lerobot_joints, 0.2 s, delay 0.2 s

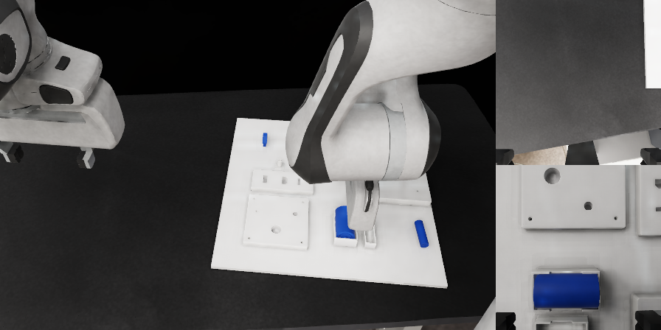R joints 21 11 -14 -155 12 165 -38, 402 -215 83, 0 1 -100, 98 -18 0, 74. L joints -5 -35 -1 -162 -1 129 50, 336 210 283, 3 -1 -100, -19 -98 0, 78. Camera -121 3 710, 70 -6 -71, -8 -100 0
{"right_j1.pos": 21.3, "right_j2.pos": 11.2, "right_j3.pos": -14.0, "right_j4.pos": -154.6, "right_j5.pos": 11.9, "right_j6.pos": 165.3, "right_j7.pos": -38.4, "right_grip.pos": 94, "left_j1.pos": -5.3, "left_j2.pos": -34.7, "left_j3.pos": -1.3, "left_j4.pos": -161.7, "left_j5.pos": -1.2, "left_j6.pos": 128.6, "left_j7.pos": 50.2, "left_grip.pos": 100}

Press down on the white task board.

{"right_j1.pos": 17.9, "right_j2.pos": 12.4, "right_j3.pos": -15.9, "right_j4.pos": -147.3, "right_j5.pos": 9.6, "right_j6.pos": 159.2, "right_j7.pos": -46.7, "right_grip.pos": 94, "left_j1.pos": -12.2, "left_j2.pos": -25.0, "left_j3.pos": -1.7, "left_j4.pos": -163.1, "left_j5.pos": -3.7, "left_j6.pos": 140.3, "left_j7.pos": 59.0, "left_grip.pos": 100}
